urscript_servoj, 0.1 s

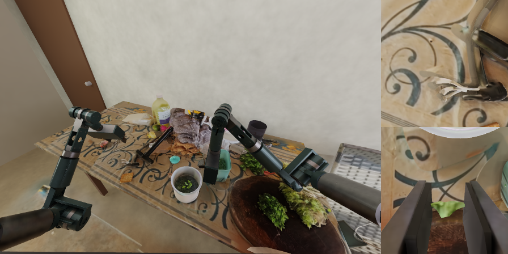R joints -33 90 42 -93 50 126 -9, 426 -92 181, 1 0 -100, 97 -25 1, 18. L joints -122 -87 104 -106 -6 109 -12, 652 406 179, 47 -3 -88, -7 -100 0, 80. Torso joints 112. Base. Camera 100 -2 673, 81 -1 -58, 0 -100 2
servoj([-0.5688, 1.5642, 0.7396, -1.6208, 0.8771, 2.2025, -0.1619]) # right
rq_move(199) # right
servoj([-2.1324, -1.5137, 1.8079, -1.8443, -0.1123, 1.8951, -0.2063]) # left
rq_move(0) # left
set_torso([0.112])
set_base([0.000, 0.000, 0.0000])

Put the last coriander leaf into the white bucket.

servoj([-0.5248, 1.6268, 0.7459, -1.5435, 0.8621, 2.1983, -0.1722]) # right
rq_move(202) # right
set_base([0.000, 0.000, 0.0011])
